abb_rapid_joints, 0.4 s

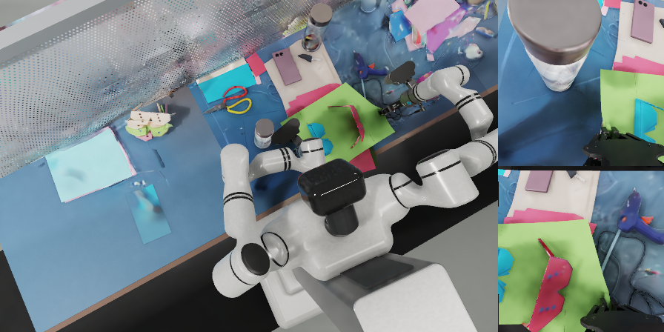R joints 0 72 -96 -81 -107 -73 162, 243 -428 77, 12 14 -98, 17 -98 -12, 9. L joints -78 -123 147 79 135 76 -299, 243 -92 77, 21 -15 -97, 17 -97 18, 9. Camera 74 185 1246, 15 -7 -99, -41 -91 0
T_ROB_R: MoveAbsJ [0.0,72.1,-96.5,-81.1,-106.6,-73.3,161.7], vmax, fine, tool0;
T_ROB_R: g_MoveTo 8.7;
T_ROB_L: MoveAbsJ [-78.3,-123.0,146.7,79.5,134.8,75.8,-298.9], vmax, fine, tool0;
T_ROB_L: g_MoveTo 8.8;

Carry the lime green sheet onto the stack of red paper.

T_ROB_R: MoveAbsJ [0.9,75.8,-98.4,-76.7,-109.1,-69.7,159.3], vmax, fine, tool0;
T_ROB_R: g_MoveTo 0.0;
T_ROB_L: MoveAbsJ [-78.5,-124.2,152.6,74.8,133.9,69.3,-300.4], vmax, fine, tool0;
T_ROB_L: g_MoveTo 0.0;
